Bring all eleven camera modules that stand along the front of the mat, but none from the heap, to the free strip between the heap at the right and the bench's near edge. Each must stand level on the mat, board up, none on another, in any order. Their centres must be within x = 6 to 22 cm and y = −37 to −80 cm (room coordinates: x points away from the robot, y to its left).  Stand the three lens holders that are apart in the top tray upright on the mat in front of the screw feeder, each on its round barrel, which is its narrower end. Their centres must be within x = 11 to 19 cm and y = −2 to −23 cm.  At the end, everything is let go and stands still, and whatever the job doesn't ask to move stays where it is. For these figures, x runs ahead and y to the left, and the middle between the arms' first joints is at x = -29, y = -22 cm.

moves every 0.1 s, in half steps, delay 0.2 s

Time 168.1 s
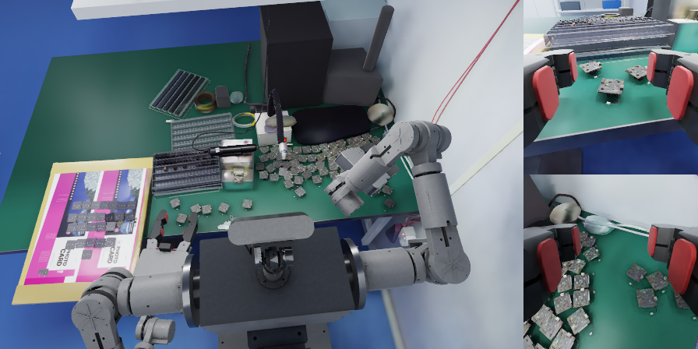C560 R617777431559552562568509427106e585661368 L407804377507524597599506491106e408738213

R398526546504452482500e479584526
R375532536508450487500e477590522
R355538517507450493500e476594515
R339542495506448499500e479596510
R328540472506448503500e480596502
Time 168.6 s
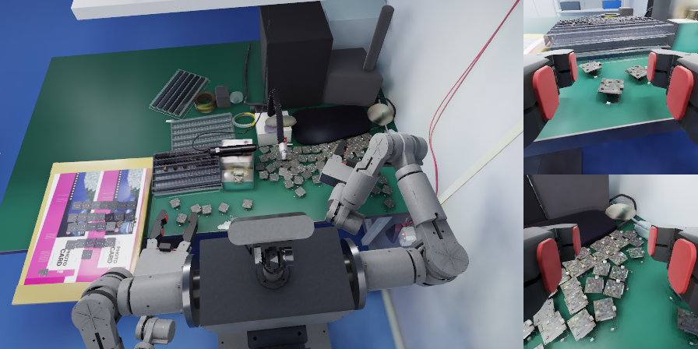C560 R588784442534541585593500463106e580683374 L407804377507524597599506491106e408738213

R325536449505452509500e478596495
R329532430504456517500e479594489
R335520414504458521500e482590484
R352508406503462523500e484584480
R367500400501468524500e485576476
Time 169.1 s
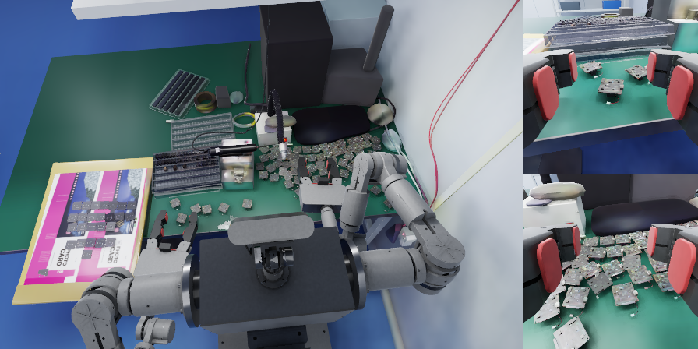C560 R544792428491536593599510506106e575707373 L407804377507524597599506491106e408738213

R386490404499474526500e487566476
R408484411497478526500e491558477
R428480423497482522500e492548479
R445480437498488520500e492540479
R463484455498492516500e492530483
